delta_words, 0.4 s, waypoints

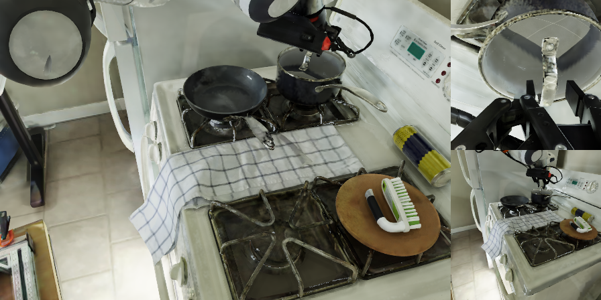R 201 432 805, 27 87 41, -83 -2 56, 40. Camera 603, 0 69 73, 100 0 0

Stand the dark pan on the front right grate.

R left 110 up 29 near 65 tipaway 5 cw 28 tipleft 13 close 1
